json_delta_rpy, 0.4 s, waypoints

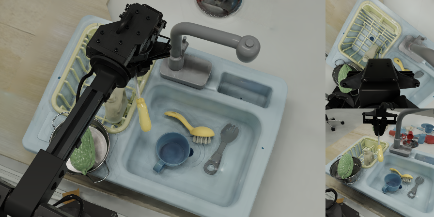R 269 -3 193, 3 14 -99, 58 -81 -10, 3. Camera 5 -148 844, 31 12 -94, 35 -94 0

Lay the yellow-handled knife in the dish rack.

{"arm": {"position": {"x": 24.9, "y": 76.7, "z": -10.9}, "rotation": {"roll": -8.4, "pitch": 9.7, "yaw": -25.5}, "grip": 0.00}}
